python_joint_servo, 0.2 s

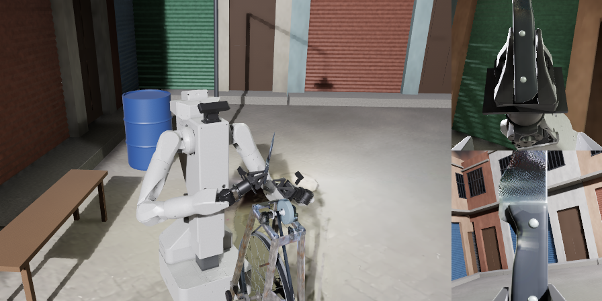R joints -40 -33 45 106 -78 0 30, 560 73 1099, 14 86 49, 98 -5 -18, 21. L joints 16 24 -4 -99 60 25 70, 552 148 1020, 2 -87 49, -98 7 17, 59. Torso joints -483. Base. Head 0 41. Camera 2035 -818 1840, -85 40 -34, 42 91 0
right.servo_j([-0.706, -0.572, 0.781, 1.846, -1.355, -0.008, 0.525])
right.gripper.move(0.021)
left.servo_j([0.280, 0.425, -0.077, -1.723, 1.049, 0.435, 1.220])
left.gripper.move(0.059)
torso.move(-0.483)
base.move(0.000, 0.000, 0.000)
head.move(0.000, 0.715)

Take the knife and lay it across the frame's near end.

right.gripper.move(0.000)
left.servo_j([0.282, 0.425, -0.077, -1.724, 1.049, 0.441, 1.214])
left.gripper.move(0.060)
head.move(0.000, 0.714)
